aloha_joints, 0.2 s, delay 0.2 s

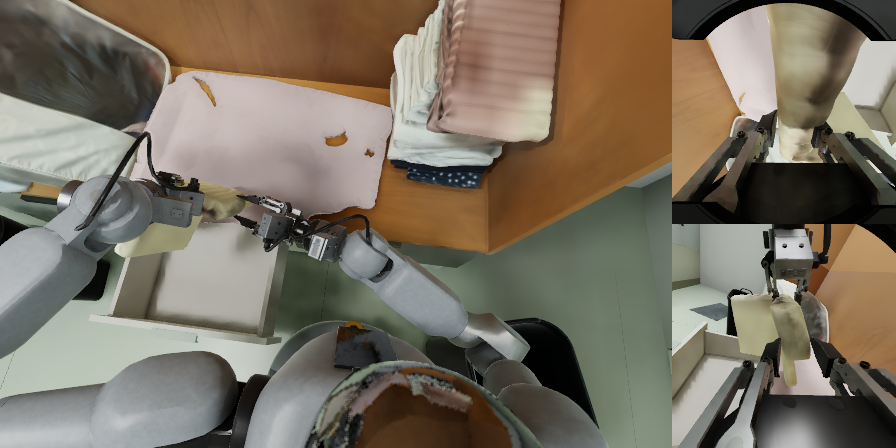R joints -40 77 -27 110 -3 -18 -22, 345 295 579, 27 96 -12, 89 -20 42, 42. L joints 18 18 15 -131 -1 24 58, 366 435 573, 44 18 -88, -90 12 -43, 38. Camera 111 51 1280, 30 4 -95, 13 -99 0
[0.320, 0.318, 0.263, -2.293, -0.015, 0.423, 1.021, 0.39, -0.706, 1.343, -0.478, 1.920, -0.059, -0.309, -0.390, 0.42]

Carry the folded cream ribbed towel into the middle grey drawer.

[0.380, 0.403, 0.289, -2.312, -0.084, 0.409, 1.003, 0.00, -0.757, 1.347, -0.507, 1.918, -0.008, -0.333, -0.400, 0.00]
